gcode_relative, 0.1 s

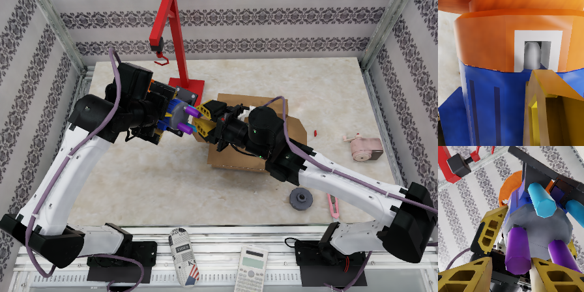R 258 61 350, 54 84 -8, -43 19 -88, 28. L 285 148 320, 56 -31 -77, 68 -36 64, 86. Camera -169 3 956, 49 2 -87, 0 -100 -2

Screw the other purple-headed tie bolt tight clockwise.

T1 G91 G1 X-1.0 Y-0.8 Z0.3 A-1.1 B-1.6 C0.2 S33.6
T2 G91 G1 X0.0 Y0.0 Z0.0 A0.0 B0.0 C0.0 S45.7
